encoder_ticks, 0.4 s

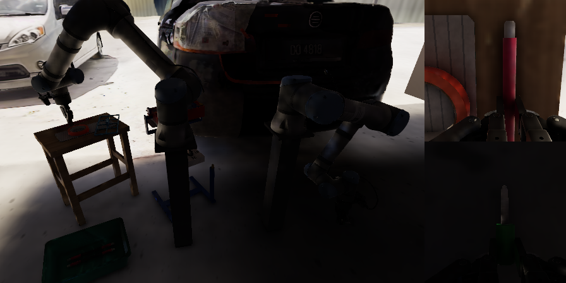R joints -172 -197 -102 34 88 18, -93 -605 58, -2 -9 -100, -98 20 0, 20. L joints -30 -138 -85 -47 90 -63, 460 793 524, 0 -1 -100, 84 54 -1, 13. Camera -888 276 1096, 85 -18 -49, -20 -98 0
88,-189,882,2435,3051,2256,20,1712,475,1079,1513,3073,1329,13

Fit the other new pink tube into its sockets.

88,-189,882,2435,3051,2256,0,1712,502,1080,1488,3073,1330,0
